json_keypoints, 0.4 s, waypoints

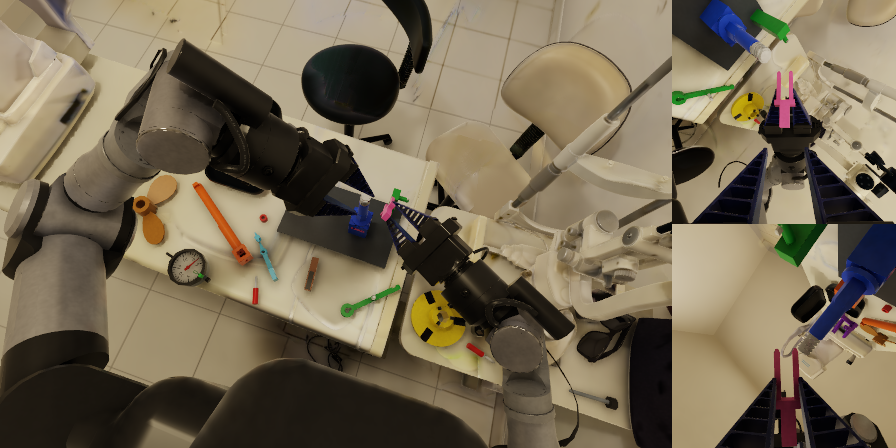R 413 -28 207, 58 80 -15, -69 39 -61, 24. L 375 28 294, 18 -67 -72, 67 -45 59, 39. Camera 163 0 786, 32 10 -94, 31 -95 0
{"right": {"points": [343.2, -123.9, 224.7, 428.4, -36.7, 220.3, 398.2, -19.6, 193.3]}, "left": {"points": [352.9, 108.4, 380.6, 394.9, 15.0, 311.3, 354.9, 41.7, 276.5]}}

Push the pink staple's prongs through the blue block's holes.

{"right": {"points": [340.8, -119.4, 225.9, 419.3, -28.4, 218.1, 405.5, -19.7, 206.4]}, "left": {"points": [352.6, 108.2, 380.6, 394.5, 15.3, 311.0, 355.2, 41.4, 276.8]}}
